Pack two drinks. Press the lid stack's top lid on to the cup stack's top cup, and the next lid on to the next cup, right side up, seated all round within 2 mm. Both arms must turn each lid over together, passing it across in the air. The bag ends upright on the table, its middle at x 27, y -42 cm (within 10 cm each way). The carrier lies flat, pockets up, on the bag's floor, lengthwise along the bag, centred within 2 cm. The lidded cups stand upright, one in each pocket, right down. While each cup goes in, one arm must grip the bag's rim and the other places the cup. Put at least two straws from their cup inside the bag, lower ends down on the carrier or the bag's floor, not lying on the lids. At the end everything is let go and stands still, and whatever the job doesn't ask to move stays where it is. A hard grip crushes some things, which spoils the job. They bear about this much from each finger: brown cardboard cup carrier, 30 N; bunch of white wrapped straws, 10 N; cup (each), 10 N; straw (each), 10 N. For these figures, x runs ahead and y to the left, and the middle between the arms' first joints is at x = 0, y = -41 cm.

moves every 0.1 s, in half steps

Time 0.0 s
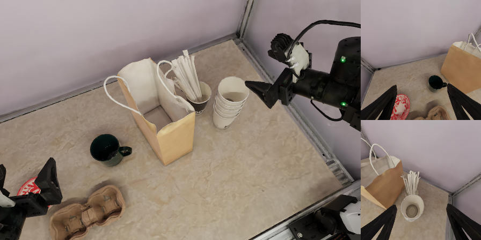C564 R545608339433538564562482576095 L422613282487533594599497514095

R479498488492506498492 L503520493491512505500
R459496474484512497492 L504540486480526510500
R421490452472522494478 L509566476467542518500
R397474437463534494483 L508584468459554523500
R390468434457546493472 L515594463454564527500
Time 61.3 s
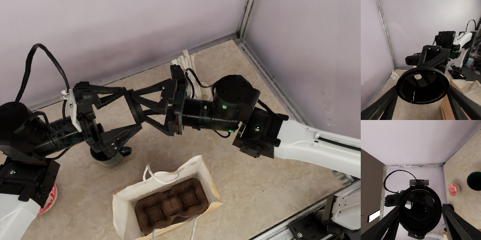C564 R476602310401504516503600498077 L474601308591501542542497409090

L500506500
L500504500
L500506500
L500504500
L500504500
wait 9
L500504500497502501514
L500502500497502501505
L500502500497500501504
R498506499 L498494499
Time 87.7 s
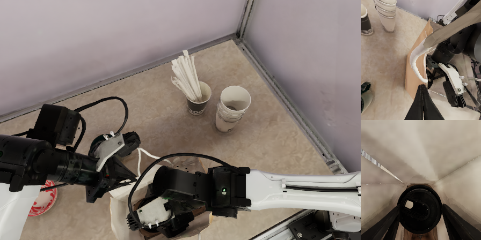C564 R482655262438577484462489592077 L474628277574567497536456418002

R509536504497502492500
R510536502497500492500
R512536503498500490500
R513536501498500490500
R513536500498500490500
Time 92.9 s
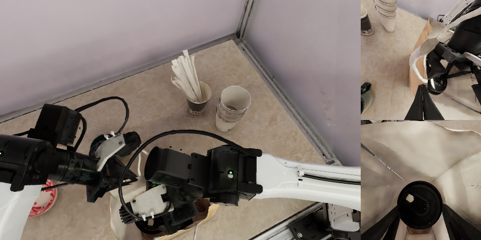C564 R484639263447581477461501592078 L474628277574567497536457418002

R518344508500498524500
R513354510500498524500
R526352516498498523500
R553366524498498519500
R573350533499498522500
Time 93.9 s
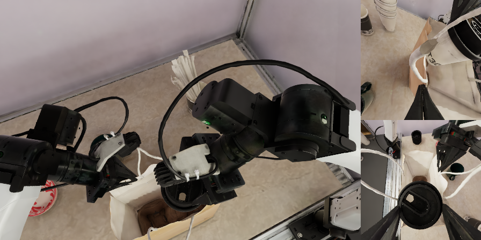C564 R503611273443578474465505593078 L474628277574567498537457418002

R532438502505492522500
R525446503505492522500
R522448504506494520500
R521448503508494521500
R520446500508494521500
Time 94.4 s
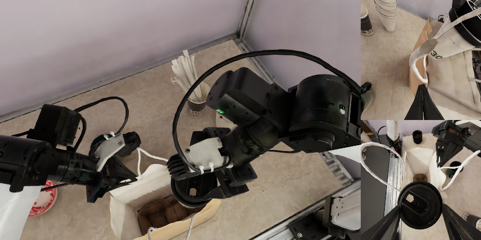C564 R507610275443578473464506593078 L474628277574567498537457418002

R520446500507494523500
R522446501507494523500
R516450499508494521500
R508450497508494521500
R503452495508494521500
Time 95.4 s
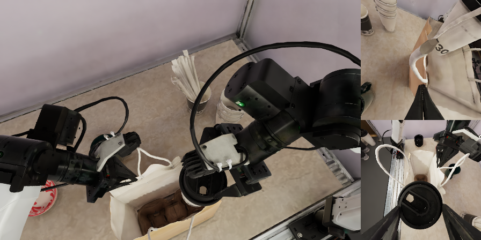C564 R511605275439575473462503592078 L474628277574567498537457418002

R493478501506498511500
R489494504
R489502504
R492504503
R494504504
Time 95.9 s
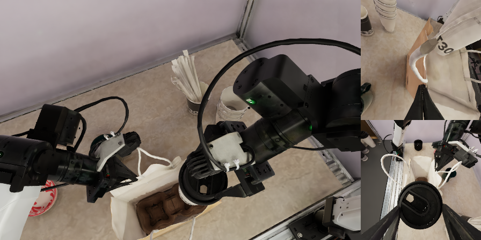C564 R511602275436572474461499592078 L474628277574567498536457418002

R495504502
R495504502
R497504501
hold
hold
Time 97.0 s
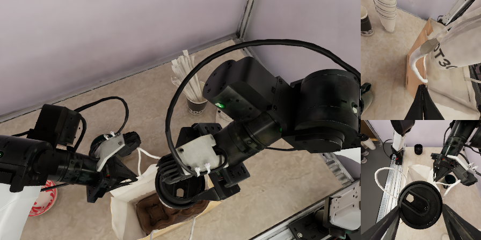C564 R498602272436571472458498590078 L474628277574567498536457418002

R450530475501508489500
R453534474504510491500
R458524476504508495500
R451542477508508497500
R453558483510510498500
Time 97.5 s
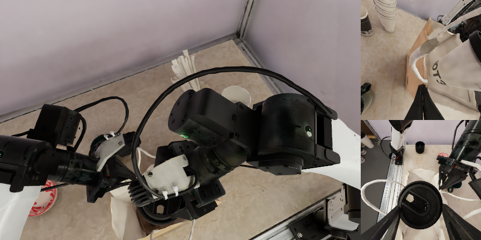C564 R491608267439574472457499590078 L474628277574567498536457418002

R463552490509510500500
R471564487512508499500
R474554490515508507500
R479560493515508507500
R482562492515508507500
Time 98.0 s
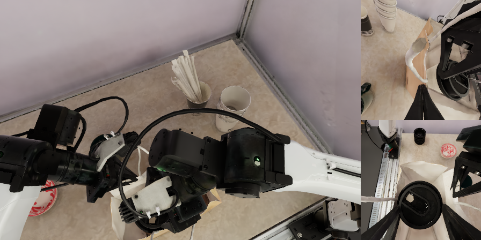C564 R486625263444579476457497590078 L474628277574567498536457418002

R479554497514508509500
R482548501511508509500
R488526501508508510500
R493518501507508510500
R496512498507508510500
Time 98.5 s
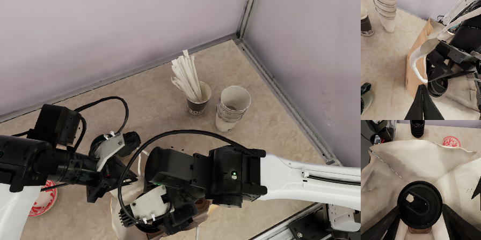C564 R483637263444580480458493591078 L474628277574567498536457417002

R500514496506506507500
R503512495505506504500
R503508495505506504500
R504508495505506504500
R505512498503506503500
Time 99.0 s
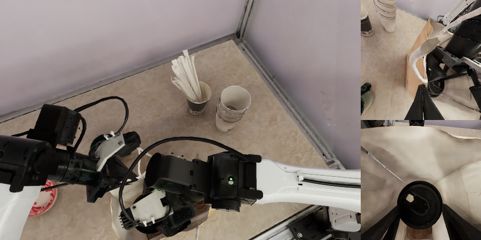C564 R482641263443580481458491590078 L474628277574567498536457417002

R507514499504506502500
R507512499502506501500
R507512499502506501500
R508508497502506501500
R508506497502506501500
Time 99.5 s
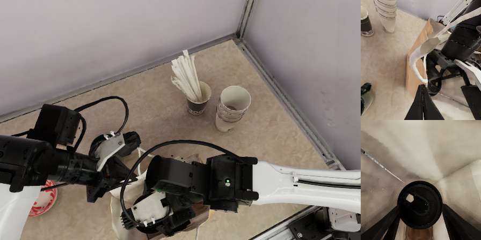C564 R482644263443580481459491591078 L474628277574567498536457417002

R510502498502506501500
R510500498
R510500498
R510498498
R510494498
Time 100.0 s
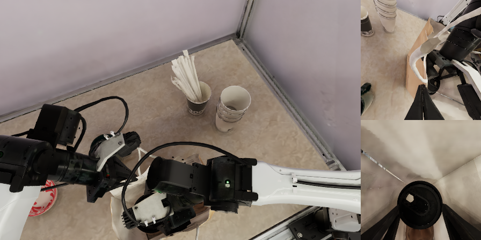C564 R483645263443580483460491591078 L474628277574567498536457417002

R506490496
R503490497
R501494498
hold
hold
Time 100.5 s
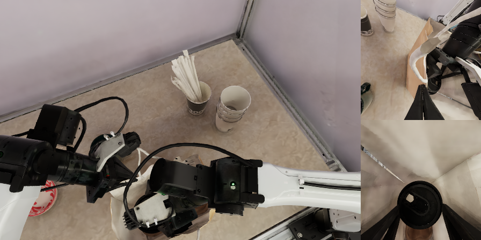C564 R483644263441579484461490592078 L474628277574567498536457418002

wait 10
R499508497
R499514497
R499520497501500498500
R499518497
R496518498
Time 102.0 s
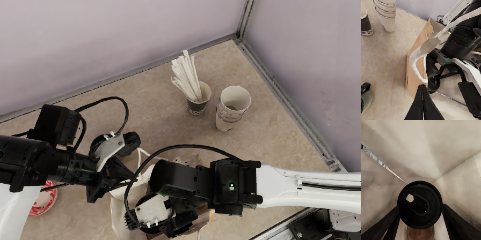C564 R484645263442580484461490592078 L474628277574567498536457418002

R496520498501500498500
R496524500
R496520500
R496526500
R496528500500500496500
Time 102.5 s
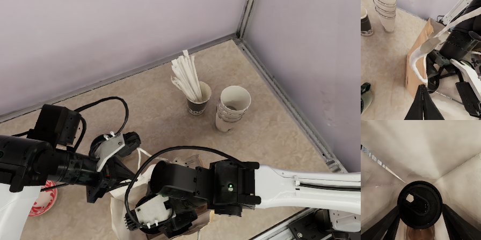C564 R483647263442580484461490592078 L474628277574567498536457418002

R496534500
R494530499
R494534499
R494538499501500494500
R495544497502500492500
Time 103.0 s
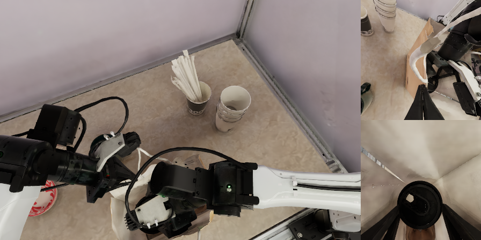C564 R483648263442580484461490592078 L474628277574567498536457418002

R496540498500500491500
R496542498500502491500
R497542501502502492500
R497546501502502492500
R497542501502502492500
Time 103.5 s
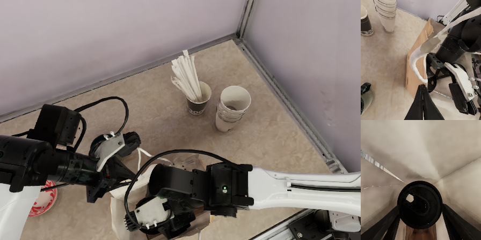C564 R483651262443580484461491591078 L474628277574567498536457417002

R497544501502502492500
R497544501502502492500
R497546501502502492500
R497544501500502491500
R497544501500502491500
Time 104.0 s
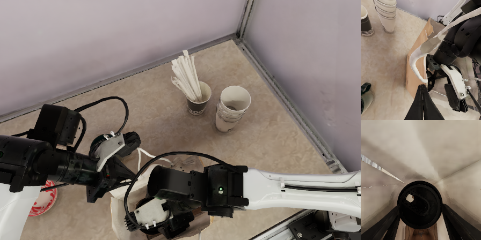C564 R482654262444581484461491592078 L474628277574567498536457417002

R497544501500502491500
R497546501501502489500
R498542499502502492500
R500538500502502492500
R502534501502502492500
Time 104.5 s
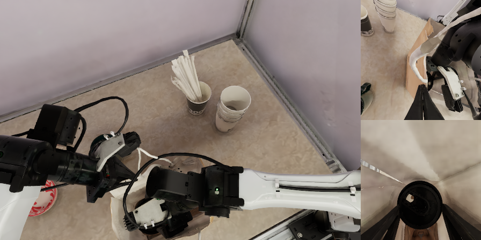C564 R482656262444581484461491592078 L474628277574567498536457417002

R503534499502502492500
R503534499502502492500
R503534499502502492500
R504532500500502491500
R505532503501502489500
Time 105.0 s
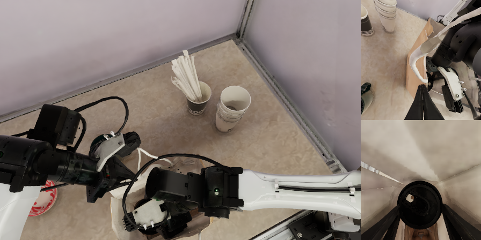C564 R481656262443581484461491592078 L474628277574567498536457417002

R506532501501502489500
R506532501501500489500
R506516501500500496500
R505500498498500499500
R505500498
R505502498
R505502498501500498514
R505502498501500498507
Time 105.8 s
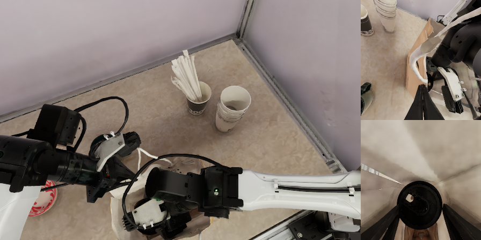C564 R481656262443581484461491592084 L474628277574567498537457417002

R507502499501500498505
R505500504
R505498504
R505498503
R505498503
R507488503
R509476504
R511464505498500499500
R513450506
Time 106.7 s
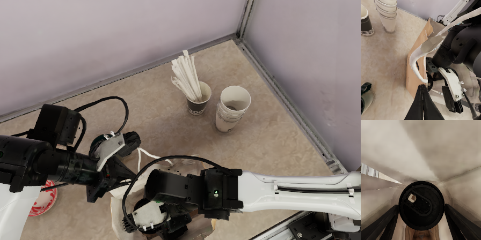C564 R481656261444581484461491592087 L474628277574567498536457417002

R511436509496500505500
R511424509492500507500
R507428510493498510500 L496502500
R501430507494498513500 L496504500
R495434506497498516500 L496504500
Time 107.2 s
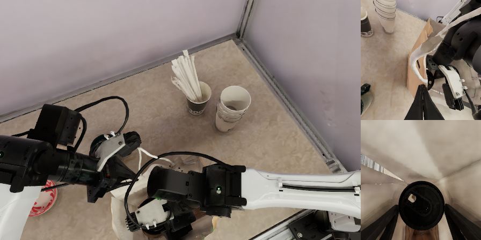C564 R484655261447583482461495592087 L474628277575566498536456417002

R492434507499498517500 L496504500
R490436507499500517500 L496504500
R490436507499500517500 L496504500
R490440508500500515500 L496504500
R486452507500500513500 L496504498
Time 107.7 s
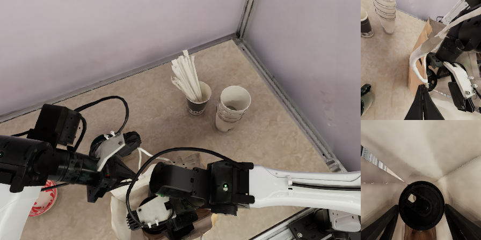C564 R484649262444581481461495592087 L474628277575566498536457417002

R487470505502500510500 L496504498
R490492502 L496504498
R493504501 L498506499
R495504502 L498506499
R495504502 L498506499
R495504502 L498506499
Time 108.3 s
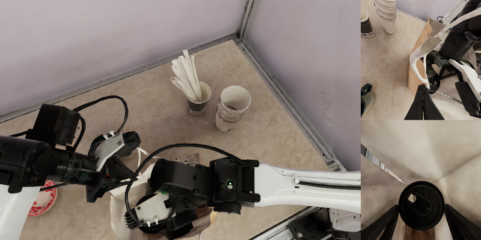C564 R484646262442579481461494592087 L474627277575566498536458417002

R495506502 L498506499
R495506502 L500504500
R497506503
R497506501
R499506502
R499506502
R499506502
R500506500
R500506500
R500506500
R500506500
R498512499
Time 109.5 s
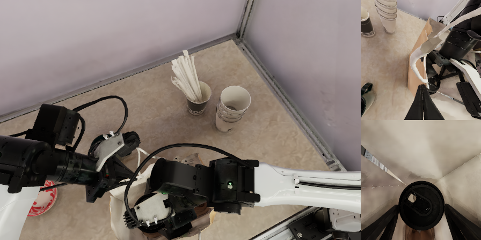C564 R483646262441579481461493592087 L474628277574567499536458417002

R499518497499498497500
R501524498
R501528498498500495500
R502534496499500493500
R503538495500500491500
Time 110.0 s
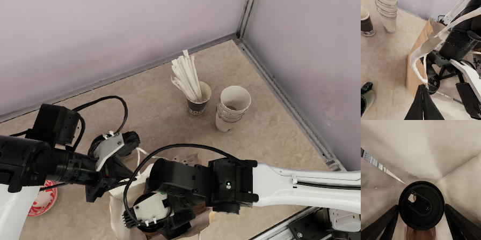C564 R482646263441579482462492592087 L473628277574567498537458417002

R504542495500500491500
R506542496500500491500 L503498499
R506546496498500490500 L503498499
R507550494499500488500 L503498497
R507556494499500488500 L503498497
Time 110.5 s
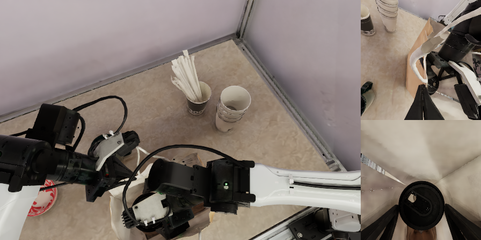C564 R481648263441578482462492592087 L473628278574567499537457418002

R507554494500500487500 L503498497
R510556493500500487500 L502498496
R510560493499500484500 L502498496
R511564494499500484500
R511564494499500484500 L502498496
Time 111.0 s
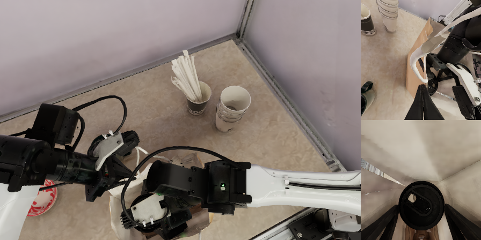C564 R480649262440578482461492592087 L473628278574567499538457418002

R514568493499500482500
R514574493498500479500
R514580493498500479500
R516580494498500479500
R516580494498500479500
R500500500500500500500 L503498497
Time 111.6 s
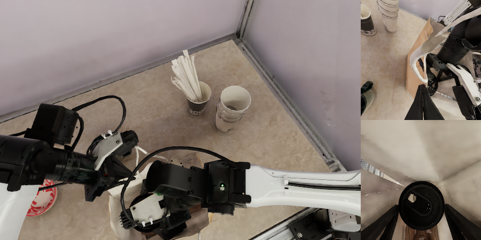C564 R480649262439577482461491592087 L473628278574567499537457418002

L503498497
L503498497
L503498497
R507492499501500498495 L503498497
R512482497503500497495 L503498497
R520472496504500495495 L503498497
R525462494505500494506
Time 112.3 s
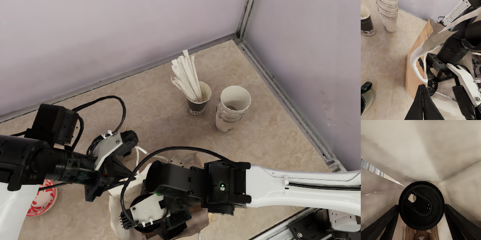C564 R480648262440578482461491592086 L473628278575566498537456418002

R525464494505500494500
R520466494
R518472495
R515472496 L496500500
R512472497 L495500502
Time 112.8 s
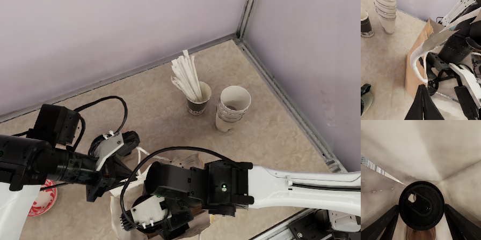C564 R482647262442580483461492592086 L474628277576565498535456417002

R512472497 L495500502
R511474496 L495500502
R509478495 L495500502
R504486495 L494500504
R503498495 L494500504
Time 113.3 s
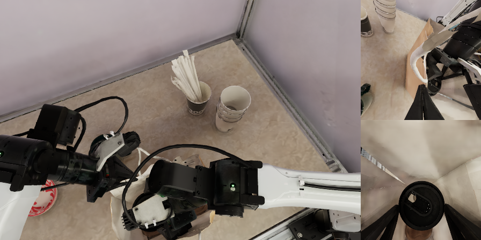C564 R483643263441580486462489592086 L474628277575566497535456417002

R501506494 L495500502
R501510494 L495500502
R501510494 L495500502
R501510494 L495500502
R501510494 L497498503
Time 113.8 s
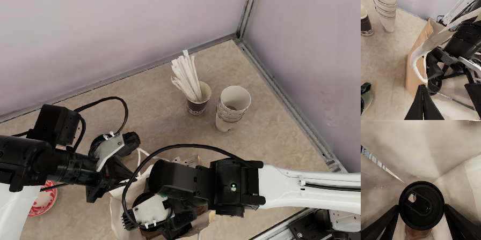C564 R483643263441579486462489592086 L474628277574567498536457417002

R501510494
R501510494
R500510496
R500508496
R502508496
R501508498
R501508498
R500508500
R500508500
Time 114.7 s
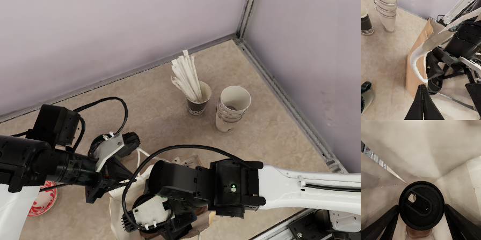C564 R483643262441579485461489592086 L473628277574567498537457418002

R500508500
R500508500
R499508502
R499506502
R499504502
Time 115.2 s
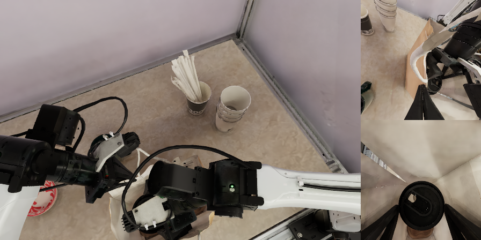C564 R483643262442580484461490592086 L473628277574567498537457418002

R501502503
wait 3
R499506502
R497512501
R497516501
R496522500
R494526499
R494528499501500498500
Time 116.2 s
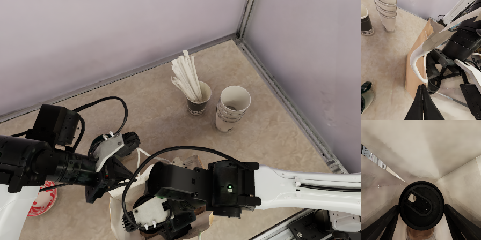C564 R483645262442580484461490592086 L473628277574567498537457417002

R494528499
R495530497
R496530498
R496526498
R496524498501500498500
